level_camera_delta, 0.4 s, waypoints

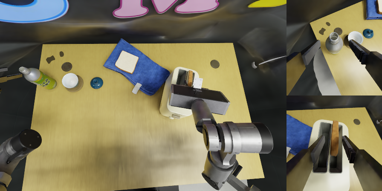R 221 495 172, 23 75 62, 97 -14 -19, 32. L -479 504 204, 22 81 55, 92 0 -39, 56. Camera 731, 6 97 23, 100 -6 0

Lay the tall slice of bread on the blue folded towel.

R505502494499504504498 L500500500500500500501
